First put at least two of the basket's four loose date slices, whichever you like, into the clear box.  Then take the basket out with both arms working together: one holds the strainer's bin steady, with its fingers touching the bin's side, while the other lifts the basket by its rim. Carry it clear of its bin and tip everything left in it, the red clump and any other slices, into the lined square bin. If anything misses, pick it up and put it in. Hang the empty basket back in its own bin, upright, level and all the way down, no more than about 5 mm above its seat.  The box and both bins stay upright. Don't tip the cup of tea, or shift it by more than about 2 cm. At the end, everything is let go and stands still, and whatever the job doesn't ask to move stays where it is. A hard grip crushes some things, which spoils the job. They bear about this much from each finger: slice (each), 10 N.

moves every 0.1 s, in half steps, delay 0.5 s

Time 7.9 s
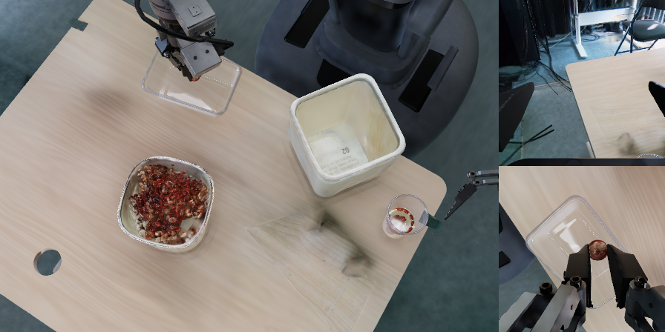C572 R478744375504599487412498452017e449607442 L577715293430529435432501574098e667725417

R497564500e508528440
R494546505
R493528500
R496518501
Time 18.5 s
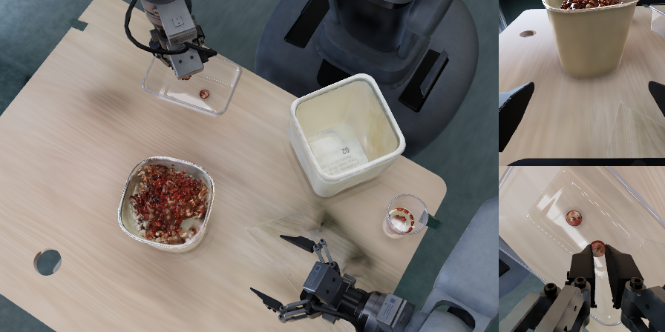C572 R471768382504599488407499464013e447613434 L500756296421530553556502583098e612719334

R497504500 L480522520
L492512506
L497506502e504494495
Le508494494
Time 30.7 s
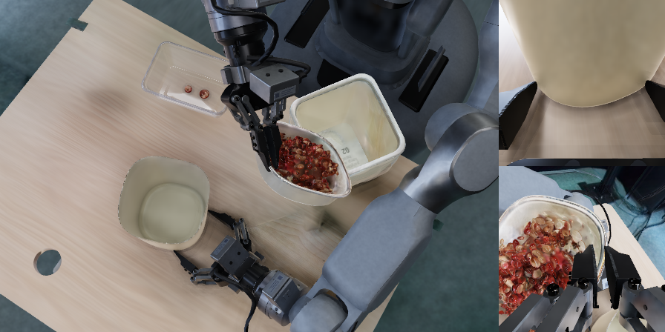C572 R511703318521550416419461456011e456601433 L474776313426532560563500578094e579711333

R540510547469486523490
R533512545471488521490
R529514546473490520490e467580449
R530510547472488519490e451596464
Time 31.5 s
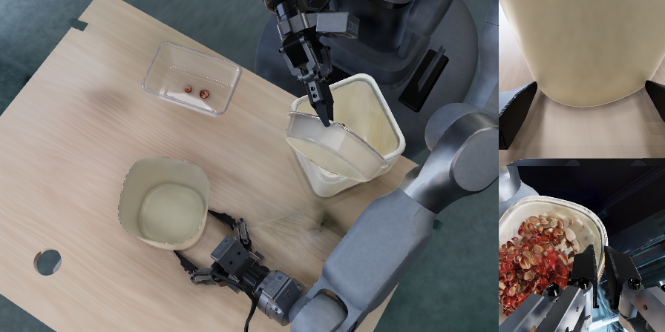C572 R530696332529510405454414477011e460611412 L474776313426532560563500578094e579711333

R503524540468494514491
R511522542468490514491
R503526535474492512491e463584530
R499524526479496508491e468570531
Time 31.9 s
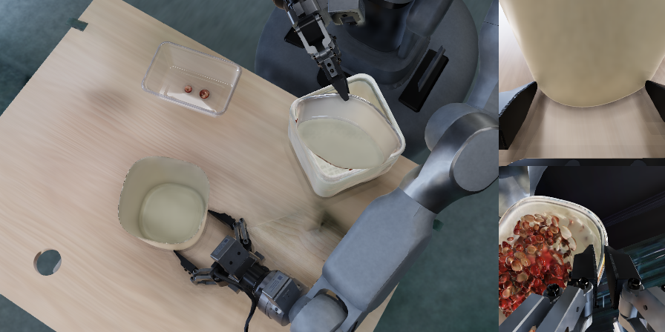C572 R537696342539490409465406495010e454629405 L474776313426532560563500578094e579711333

R496516515486498505491
R499510508491498504491
R498504504e484520522
R500506503e485516524
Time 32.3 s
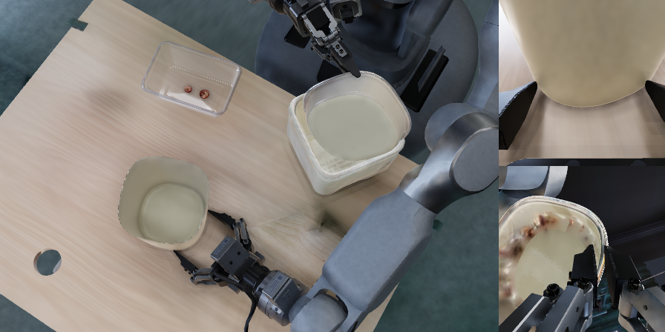C572 R540698351548473416473405515010e447647406 L474776313426532560563500578094e579711333

R494500499
hold
hold
R497496492506504498491
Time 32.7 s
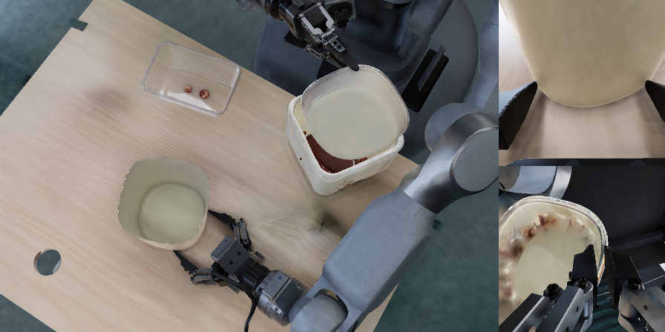C572 R541701353551469420475405521010e443655410 L474776313426532560563500578094e579711333

R495490486512506496491
R490476470526508488491e470476560
R484468455538512484491e464462579
R475456446543518481491
R478458444545516477491
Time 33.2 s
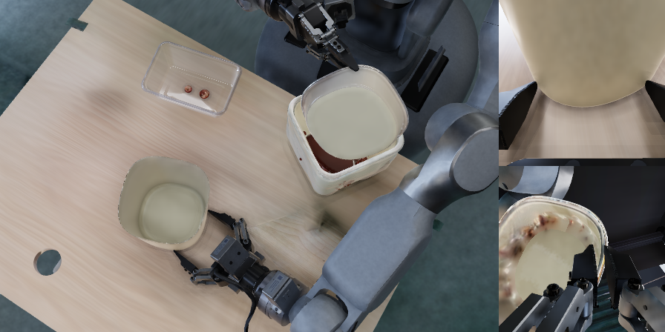C572 R540701352549470418475405520010e441655414 L474776313426532560563500578094e579711333

R475464446544516475491
R469470445544516475491
R466476448541516472491
R461478447539516471491
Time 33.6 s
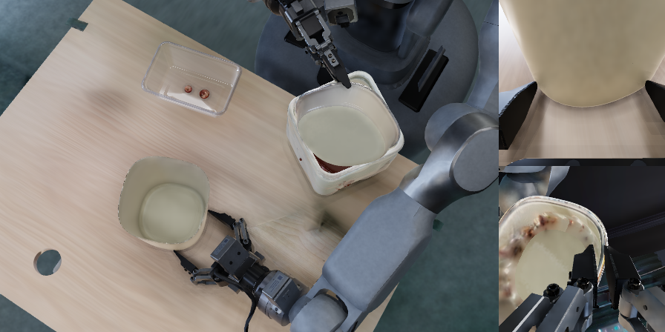C572 R535699342538490408468405497010e437648424 L474776313426532560563500578094e579711333

R453488447539518471491
R446492448539518471491
R447502455539518469491
R441506457539520469491
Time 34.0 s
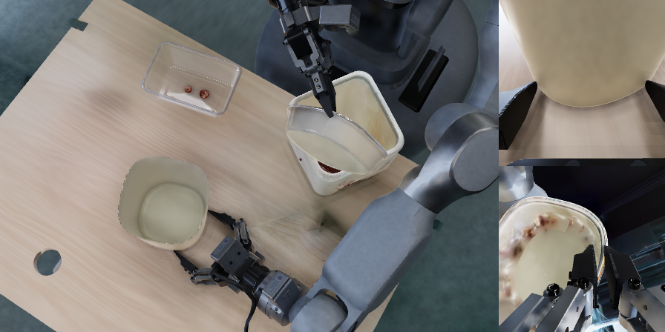C572 R528697331527518405448420470010e435637435 L474776313426532560563500578094e579711333

R441518467538520467491
R439522471537520465491
R435532479537518463491
R427532479535518464491
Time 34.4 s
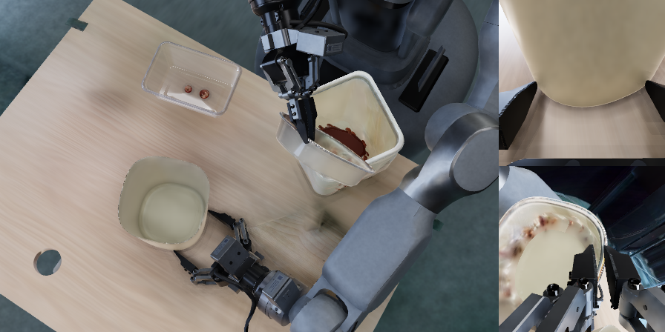C572 R519700323522542412428446456010e435633442 L474776313426532560563500578094e579711333

R403532477537518463491
R387526475537514460491
R365524473533516463491e502492496
R357528474528518467491e507486482
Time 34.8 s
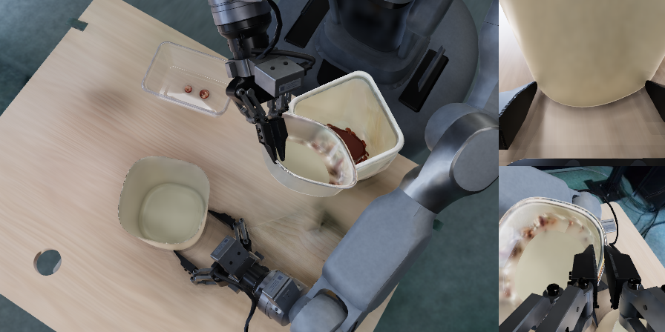C572 R509706319526560425413481454010e435633444 L474776313426532560563500578094e579711333

R355528478515518484491
R355526478503518498491
R368536486498514504491
R373546487496514505491e501504492
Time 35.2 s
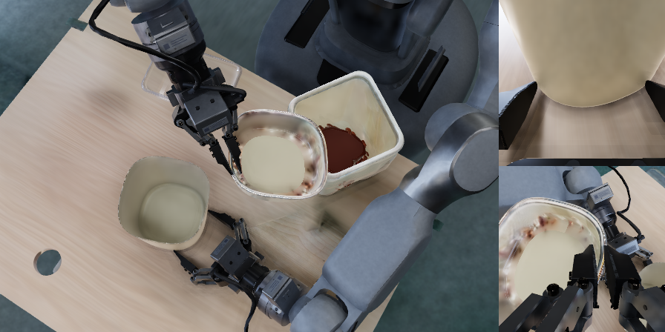C572 R490712316539569440409518462010e434635445 L474776313426532560563500578094e579711333

R407554492498510504491e502502486
R436554498500508503491
R474544499
R492538503
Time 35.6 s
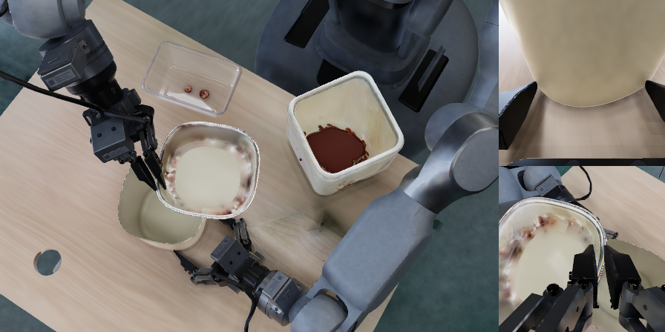C572 R464717312538570439407525472010e434635444 L474776313426532560563500578094e579711333

R501524502
R500516500
R499508498e503492490
R498506501e504492492
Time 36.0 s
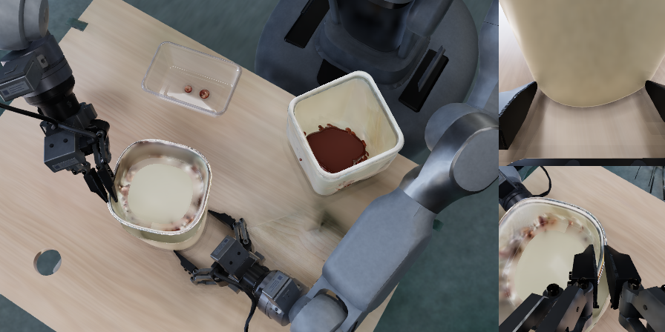C572 R450726311533570436406523477010e434637442 L474776313426532560563500578094e579711333

hold
hold
hold
hold
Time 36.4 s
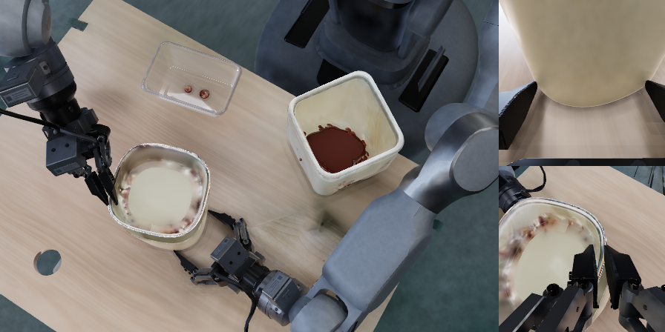C572 R450729311533570436406523477010e433638441 L474776313426532560563500578094e579711333

R500504500502502499491
R500508500503504500491
R498518501
R504524502
R505528504503500498491
R506526505
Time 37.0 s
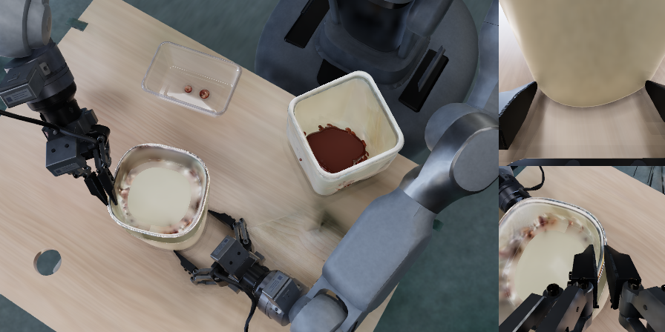C572 R449730311533570436406524477010e434638441 L474776313426532560563500578094e579711333

R502524503504502492491
R502524503506502488491
R496526501509500488491
R493524498509500488491
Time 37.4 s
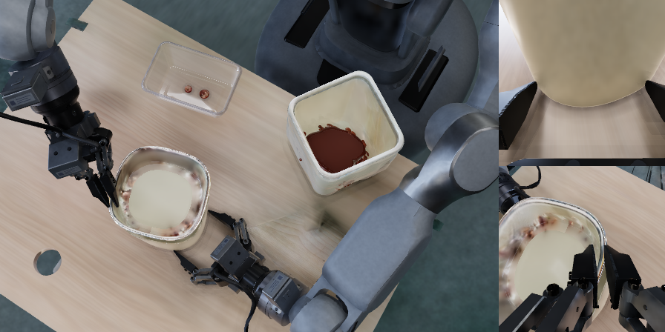C572 R450733311532571437405524479010e434639440 L474776313426532560563500578094e579711333

R494524495506500491491
R493524498505500494491
R496522498e505504479
R496522498e505502484
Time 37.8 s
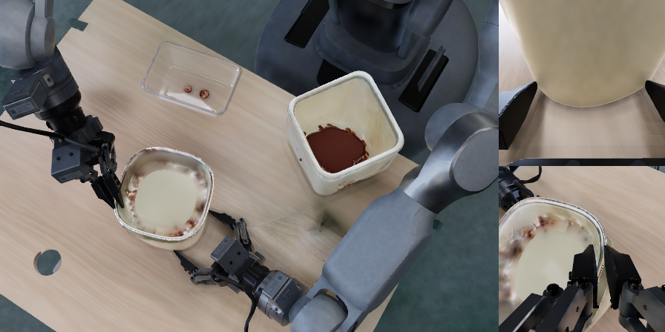C572 R450738312537571439407531480010e434641437 L474776313426532560563500578094e579711333

R498526501
R498526501
R500520500
R500514500
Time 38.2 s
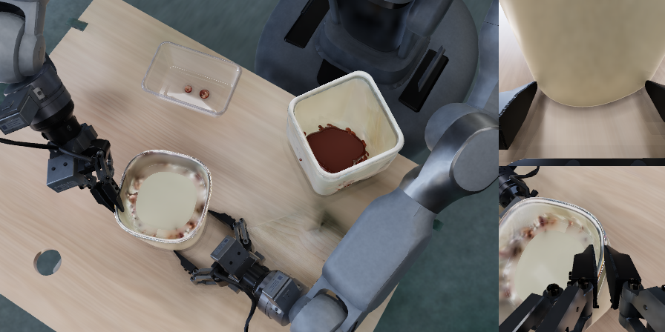C572 R450742311541570442409537481010e434644433 L474776313426532560563500578094e579711333

R500506500
R500504500
R500504500
R500504500
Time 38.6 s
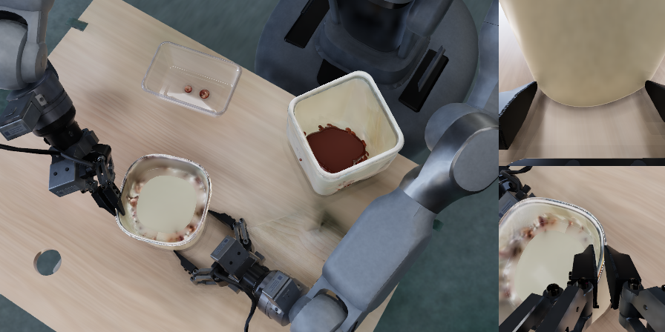C572 R449746311540571442409537481010e435645431 L474776313426532560563500578094e579711333

R500504500
R501504502
R501504502
R500504500
R500504500500500500518 L501500502500500500504
R501504502500500500518
R501504502500500500515
L503502498
L503502498
L503502498
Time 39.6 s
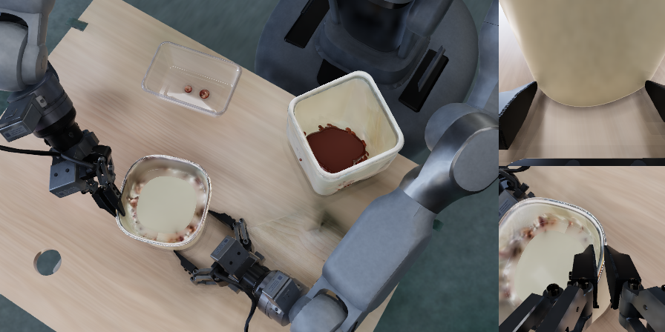C572 R449747311541571442409537481012e435645430 L474776313426532559563500578094e579711333

hold
R496494505 L508498494
R493490508 L513496490
R486476518 L527488480
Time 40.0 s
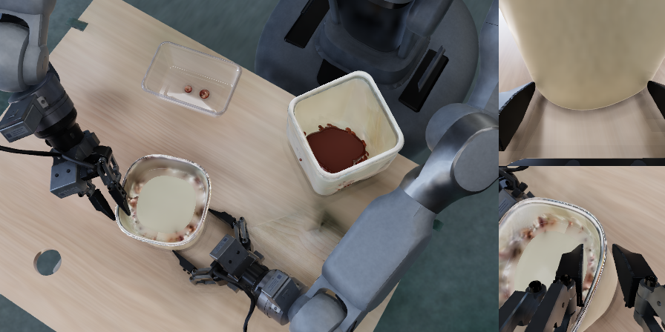C572 R449747311540571442409537481027e435645430 L473775313426532560563500578097e579712333

R481466529 L537480473
R473446535 L536480468
R473432537 L530482473
R475434533 L518484481
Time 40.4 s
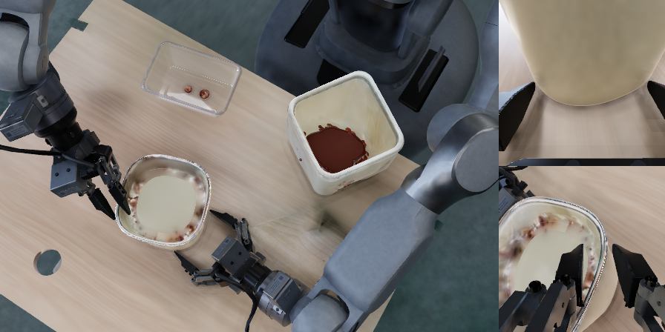C572 R449746312540570442409537481027e434644432 L475776312427533559563499578097e581711332

R480444530 L514490485
R488464521 L504492495
R491476512e506474508 L497492500
R498492507e506480498 L496492498
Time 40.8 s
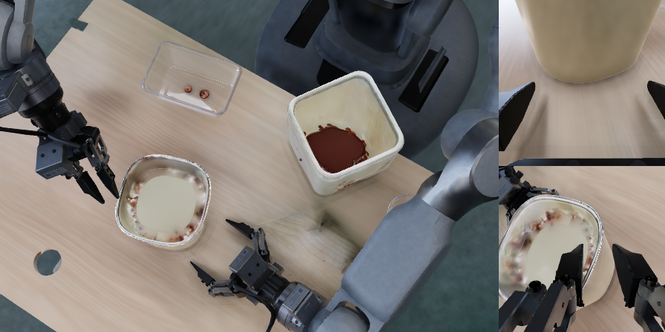C572 R444737318541571442409537481027e434640439 L483773307427532560563499577097e585711330

L496494498
L498496497
L498496497
L497496500e502492493
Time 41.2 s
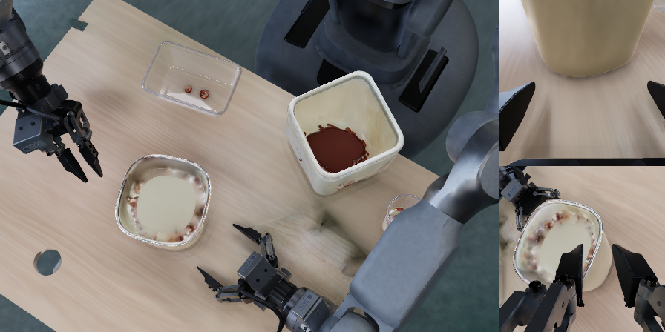C572 R441728322541570442409537481027e434636445 L485772305427533560563499578097e586710330

L497496502e504492495
L504506499
hold
hold
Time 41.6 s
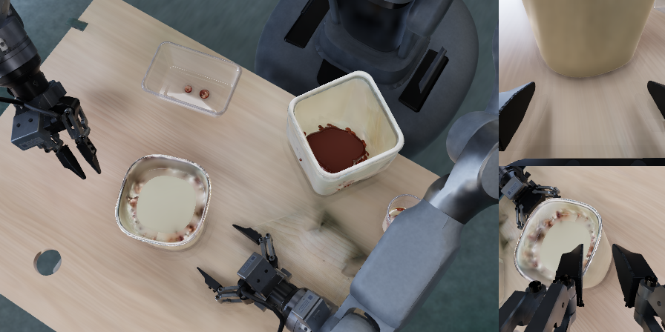C572 R441728323540571442409537481027e434634444 L485772305426533559563499578097e587710329

L497498502
hold
hold
hold
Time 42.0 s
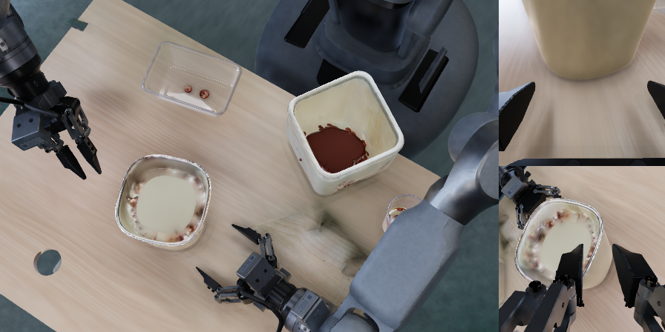C572 R441728323540571442409537481027e434634444 L485772305427533559563500578097e587709329

hold
hold
hold
hold
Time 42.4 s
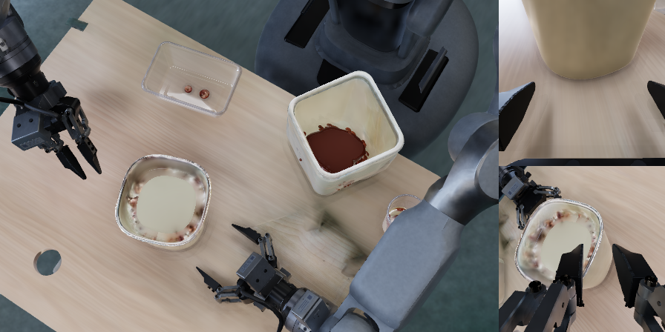C572 R441728323540571442409537481027e434634444 L484772305427532560563499578097e586709329

hold
hold
hold
hold
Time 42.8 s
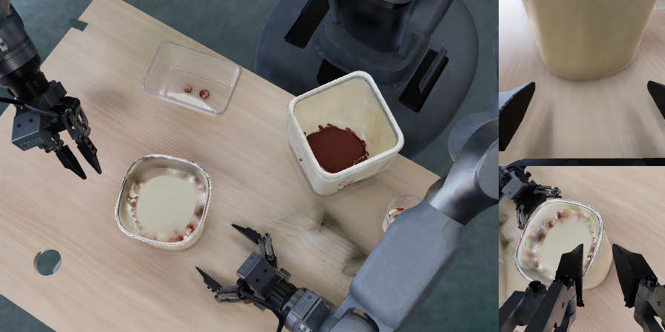C572 R441728323540571442409537481027e434634444 L484772305426532560563500578097e586709329

hold
hold
hold
hold
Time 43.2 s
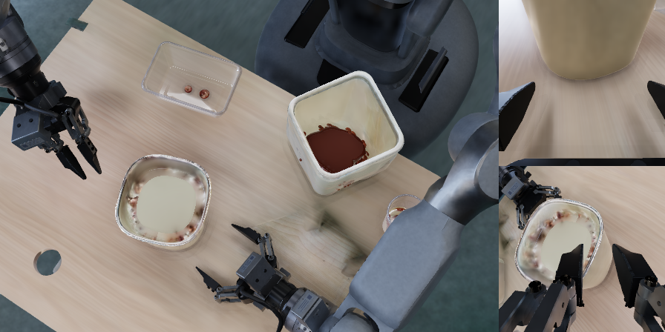C572 R441728323540571442409537481027e434634444 L484772305426532560563500578097e586709329

done
